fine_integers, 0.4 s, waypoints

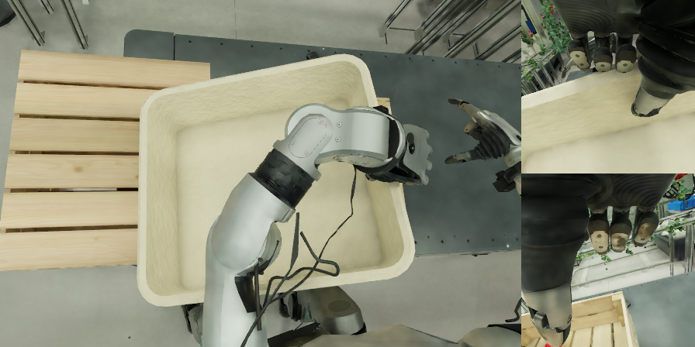R 318 -347 472, 19 32 -93, -97 19 -13, 93, tips -19 -53 135, -20 -170 125, 3 -89 86, 15 -87 85, 32 -94 83. L 249 -123 556, -6 1 -100, -18 -98 0, 16, tips 0 84 132, 0 114 133, 9 87 86, 22 90 85, 37 96 78. Camera 176 181 1019, 21 -26 -94, -20 -96 22
31842,-34738,47199,-17881,21205,1765,9300,-1869,-5310,13483,-1978,-16971,12550,287,-8869,8609,1537,-8734,8509,3239,-9387,8307,24948,-12277,55578,-31216,2811,879,1602,46,8370,13221,22,11377,13314,860,8731,8588,2223,9021,8480,3745,9582,7803

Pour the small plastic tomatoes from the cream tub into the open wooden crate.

31767,-34744,47177,-17932,21166,1775,9300,-1869,-5310,13483,-1978,-16971,12550,287,-8869,8610,1537,-8734,8509,3239,-9387,8306,27634,-3548,44979,-28300,3068,-1027,0,43,8354,13227,21,11389,13319,862,8731,8591,2223,9021,8480,3745,9582,7803
